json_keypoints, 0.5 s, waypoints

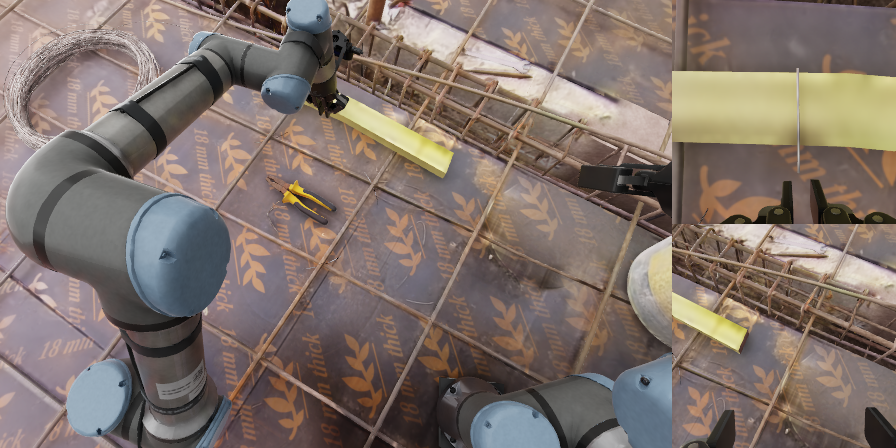R 375 -404 428, 49 0 -87, 1 -100 1, 88. L 674 37 95, 7 -3 -100, -38 -93 0, 16. Camera 141 -62 877, 29 5 -96, 9 -100 -3
{"right": {"points": [316.4, -403.9, 532.8, 375.1, -350.7, 427.8, 375.9, -458.3, 428.9]}, "left": {"points": [666.4, 40.5, 214.7, 667.6, 20.3, 95.1, 681.1, 53.5, 95.0]}}

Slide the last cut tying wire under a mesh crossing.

{"left": {"points": [673.3, 37.5, 188.7, 675.9, 17.2, 69.1, 689.2, 50.8, 69.2]}}
